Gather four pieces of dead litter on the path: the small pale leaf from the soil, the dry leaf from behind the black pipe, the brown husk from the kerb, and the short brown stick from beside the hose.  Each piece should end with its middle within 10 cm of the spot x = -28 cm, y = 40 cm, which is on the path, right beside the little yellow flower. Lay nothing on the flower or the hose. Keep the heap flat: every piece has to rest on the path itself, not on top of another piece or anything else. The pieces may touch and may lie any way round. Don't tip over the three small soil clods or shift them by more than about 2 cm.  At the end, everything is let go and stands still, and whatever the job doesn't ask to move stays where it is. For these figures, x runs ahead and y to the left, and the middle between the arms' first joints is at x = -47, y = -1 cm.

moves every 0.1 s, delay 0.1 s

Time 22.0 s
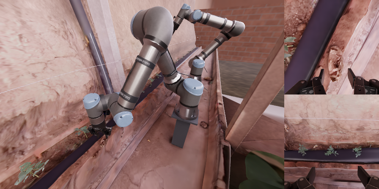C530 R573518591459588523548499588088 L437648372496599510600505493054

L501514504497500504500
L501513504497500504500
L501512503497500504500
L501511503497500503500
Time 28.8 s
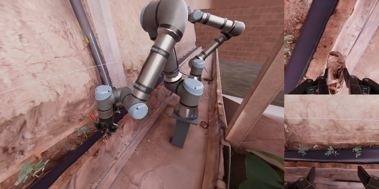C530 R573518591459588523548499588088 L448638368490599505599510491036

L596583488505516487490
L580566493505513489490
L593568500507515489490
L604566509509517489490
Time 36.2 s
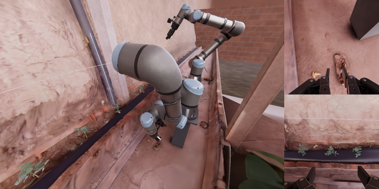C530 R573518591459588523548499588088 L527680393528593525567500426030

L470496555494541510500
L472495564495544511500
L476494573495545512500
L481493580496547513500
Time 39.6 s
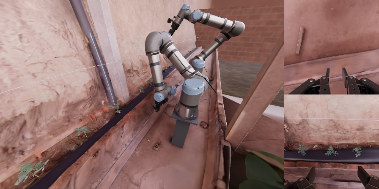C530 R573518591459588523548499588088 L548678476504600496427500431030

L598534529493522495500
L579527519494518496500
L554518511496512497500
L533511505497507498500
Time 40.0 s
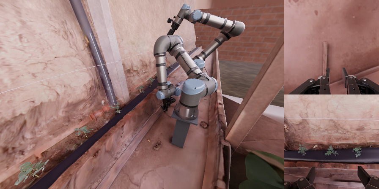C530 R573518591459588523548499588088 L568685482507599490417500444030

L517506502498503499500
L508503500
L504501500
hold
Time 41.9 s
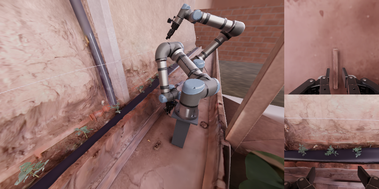C530 R573518591459588523548499588088 L574693482505600492415500447030

L501508499
L501505499
L500503499
L500502499
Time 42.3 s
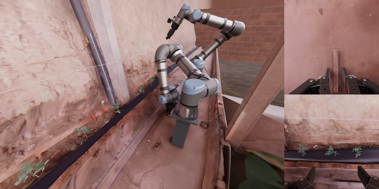C530 R573518591459588523548499588088 L574696482504600493415500447030

hold
hold
L500500500500500500470
L500500500500500500470
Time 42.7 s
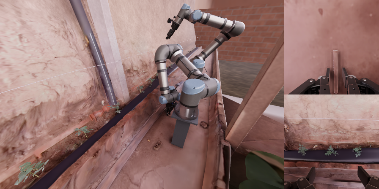C530 R573518591459588523548499588088 L575696481504600493415500447030

L500500500500500500470
hold
L500500500500500500483
L500500500500500500492
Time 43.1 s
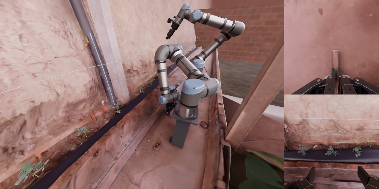C530 R573518591459588523548499588088 L575696481504600493415500447009

L500500500500500500492
L500500500500500500492
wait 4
L500494500
L500488500
L500482500
L500483500
L500481500
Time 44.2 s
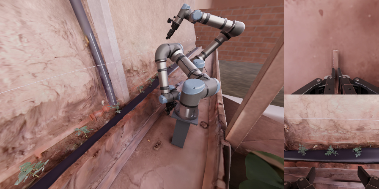C530 R573518591459588523548499588088 L574694482504600493415500447009

L500480500
L500478500
L500482500
L500481500
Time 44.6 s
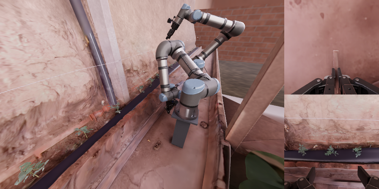C530 R573518591459588523548499588088 L574690482504600493415500447009

L500480499
L500478499
L500482499
L500487499
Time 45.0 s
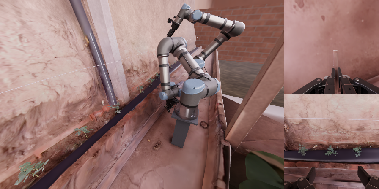C530 R573518591459588523548499588088 L574685482504600493415500447009

L501492500
L501496500
L501498500
hold
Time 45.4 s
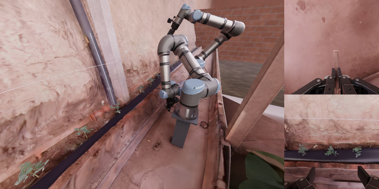C530 R573518591459588523548499588088 L574682482504600493415500447009

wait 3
L496501499
L486501495499498500492
L472501489498495500492
L455501481496491500492
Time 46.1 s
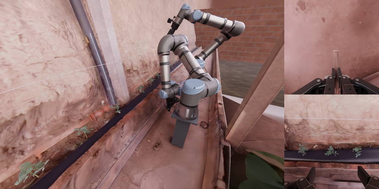C530 R573518591459588523548499588088 L574682481504600492416500446009

L439502470495487499492
L426502458493484498492
L418501445492481497492
L415500432492479496492
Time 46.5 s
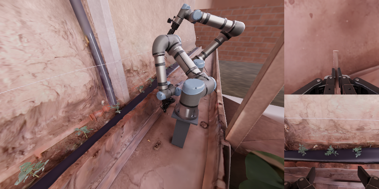C530 R573518591459588523548499588088 L557682474506599489422497437009

L417500420491477494492
L423499410492476493492
L433498402492475492492
L445497398494475490492
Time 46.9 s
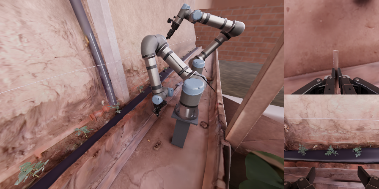C530 R573518591459588523548499588088 L539682458512598484434496425009

L458497397495475490492
L471496401496476489492
L483496408498477489492
L492496418499479490492
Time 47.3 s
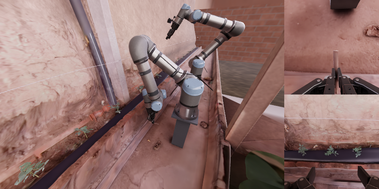C530 R573518591459588523548499588088 L527682434523596483450496413009

L499496430500482491492
L503496444500486493492
L505497459500490494492
L504498474500493496492
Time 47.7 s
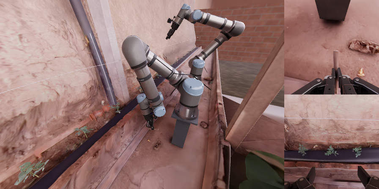C530 R573518591459588523548499588088 L525681417533594486464499407009

L503499485500496498492
L502499492
L501500496
L501500498
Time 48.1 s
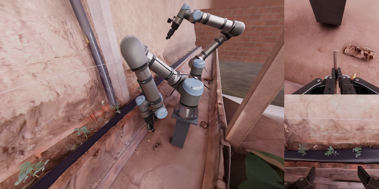C530 R573518591459588523548499588088 L525680412535593488469499405009

hold
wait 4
L501506500
L501512500
L502517500
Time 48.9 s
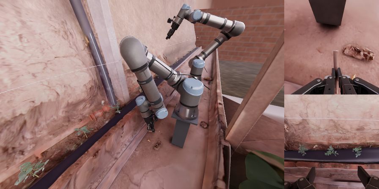C530 R573518591459588523548499588088 L526681412536593488469500405009

L500516500
L500517500
L500519500
L501520499
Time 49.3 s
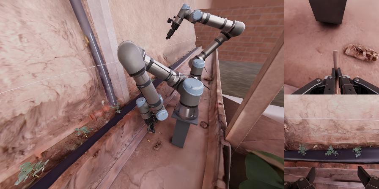C530 R573518591459588523548499588088 L526684412536593488469500405009

L501517499
L500516499
L500514500
L499510500500500500522
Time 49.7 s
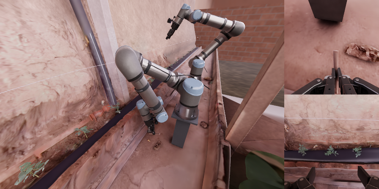C530 R573518591459588523548499588088 L527689411536593488469500405009

L499507500500500500522
L499504500500500500522
L498502500500500500522
L498501500500500500513
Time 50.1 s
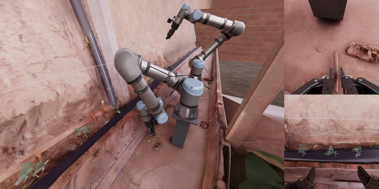C530 R573518591459588523548499588088 L527691411536593488469500405025

hold
hold
hold
hold
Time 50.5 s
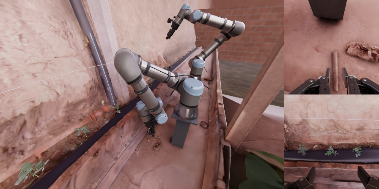C530 R573518591459588523548499588088 L527691411536593488469500405031

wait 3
L500494500
L501488500
L501482500500500500506
L501479500500500500506
L501477501500500500506
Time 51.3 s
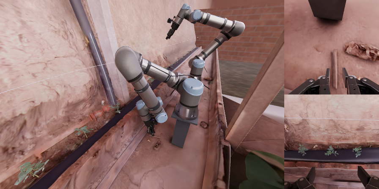C530 R573518591459588523548499588088 L526689411535593488469499405031

L500476501500500500506
L500478501
L501483501
L501489500
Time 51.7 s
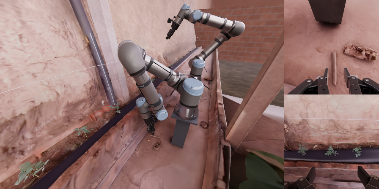C530 R573518591459588523548499588088 L526682411535593488469499405037

L501494500
L502497500
L502499500
hold
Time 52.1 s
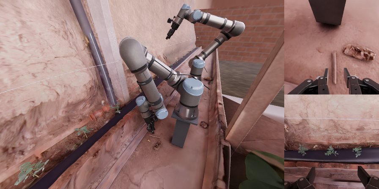C530 R573518591459588523548499588088 L526681412535593488469499405037

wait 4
L499500501
L496498504500499501500
L492496509499498502500
L487492516498496503500
L481489524496495505500
L477484532496493507500
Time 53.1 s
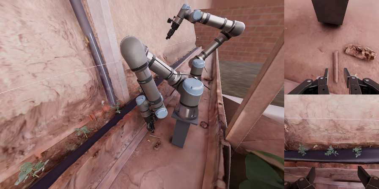C530 R573518591459588523548499588088 L525680413535593488470498405037

L474480541495492509500
L474475550495491510500
L475470559495489511500
L478465568496488511500
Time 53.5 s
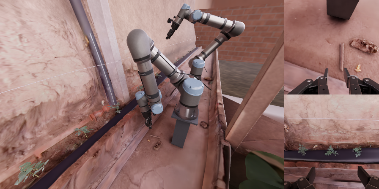C530 R573518591459588523548499588088 L519675424528595486478492403037

L483460577497487512500
L489454584498486512500
L498449590499485512500
L508445594501485512500
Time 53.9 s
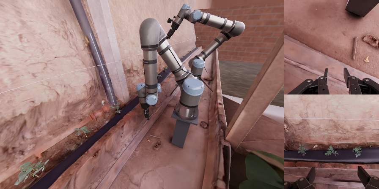C530 R573518591459588523548499588088 L515665442520597486490488401037

L519441597502485511500
L530437597503485510500
L540435594504485509500
L550433590505485507500
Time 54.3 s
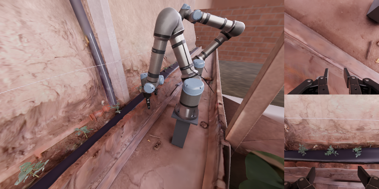C530 R573518591459588523548499588088 L520651465513599490503489401037

L558433583505485506500
L564434575506486505500
L568436566506487504500
L569439556505488502500
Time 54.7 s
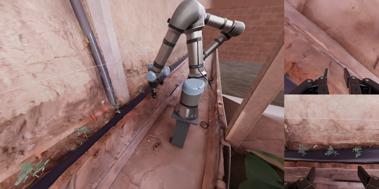C530 R573518591459588523548499588088 L534636484509599495516494401037

L567443547505489501500
L563449538504490500500
L555456529504492500500
L546465522503493500500
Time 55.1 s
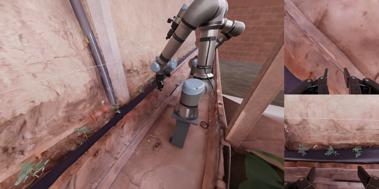C530 R573518591459588523548499588088 L548624494508600499524497403037

L534474515503495500500
L522483510502497500500
L512490506
L506494504
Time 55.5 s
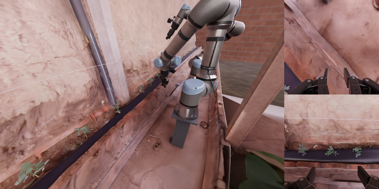C530 R573518591459588523548499588088 L558617498509600502529499404037

L503496502
L502497502
L501498501
hold
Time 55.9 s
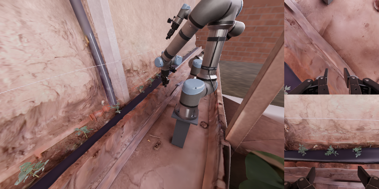C530 R573518591459588523548499588088 L558617498509600502529500404037

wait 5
L497500504500499500500
L491499514499495500500
L480499529499490501500
L469499547498483501500
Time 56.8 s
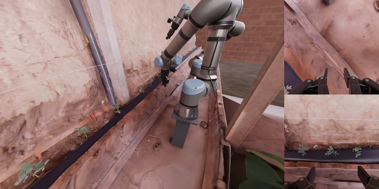C530 R573518591459588523548499588088 L557616501508600503531500405037

L457501565497477501500
L447504581497471502500
L439510594496466502500
L434517602496463502500
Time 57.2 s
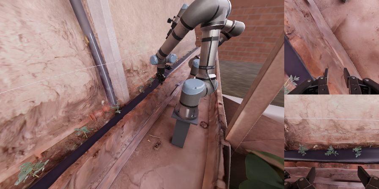C530 R573518591459588523548499588088 L548616514507600502546499411037

L432524607496460503500
L433531608497459503500
L436538605497460503500
L442542598498461503500
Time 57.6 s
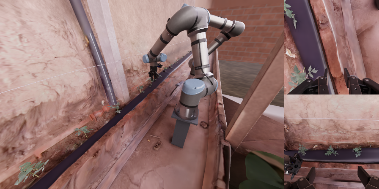C530 R573518591459588523548499588088 L531621543504600501575498434037

L449544588498464503500
L457543575498468503500
L466539560499474502500
L476531543499481502500
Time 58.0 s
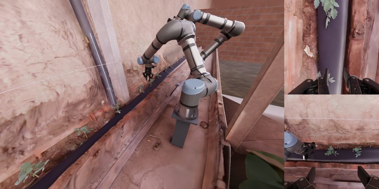C530 R573518591459588523548499588088 L519631564501600500591499459037

L485521527499488501500
L491513515499493501500
L496508507499496500500
L498505503
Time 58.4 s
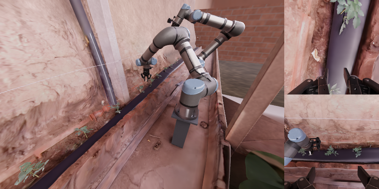C530 R573518591459588523548499588088 L516635571500600500595500468037

L499503501
L500503500
L500502500
hold
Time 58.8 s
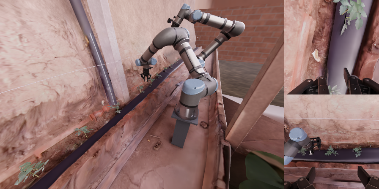C530 R573518591459588523548499588088 L515636571500600500595500469037

hold
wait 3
L495505502501497500500
L482520507502487500500
L465539513504474500500
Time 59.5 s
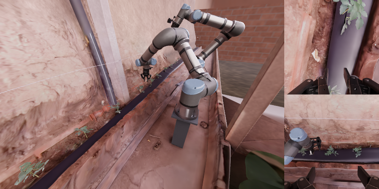C530 R573518591459588523548499588088 L515637571500600499595499470037

L449556517505463500500
L443565518505459500500
L450558514505463500500
L464543510503474500500
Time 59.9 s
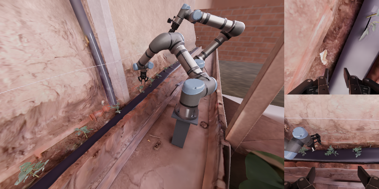C530 R573518591459588523548499588088 L505648575500600503600500495037

L477526505502484500500
L488514503501491500500
L493507501501496500500
L496503501
